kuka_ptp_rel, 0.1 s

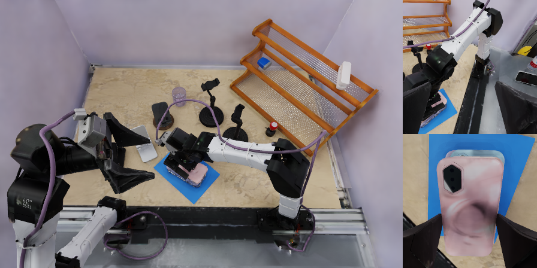R joints 63 107 79 -37 2 3, 189 63 75, 21 36 -91, 86 -51 0, 75. L joints -13 40 82 -49 64 -5, 65 130 448, 22 -97 -7, -96 -23 18, 89. Camera -152 11 957, 48 -1 -88, 0 -100 1

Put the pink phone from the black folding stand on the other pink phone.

R: PTP_REL {A1 0.00, A2 0.03, A3 0.08, A4 0.07, A5 0.00, A6 0.00}
R: GRIP(62.8)
L: GRIP(88.8)
